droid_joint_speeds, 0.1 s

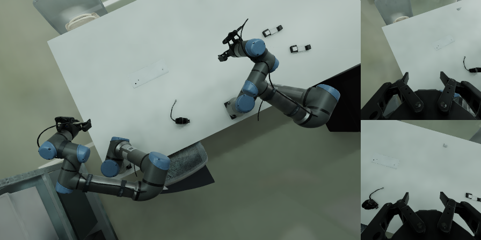R joints -54 -47 -119 -82 82 16, 327 -457 376, 39 10 -92, 30 -96 2, 88. L joints -41 -45 -116 -104 60 74, 320 446 380, 42 -27 -87, -47 -88 5, 88. Camera 28 -27 1545, 4 -2 -100, -43 -90 0

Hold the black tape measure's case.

[0.90, 0.22, -0.21, -0.19, -0.08, 0.31, 0.00, -0.34, 0.16, -0.23, -0.40, -0.13, 0.88, 0.00]
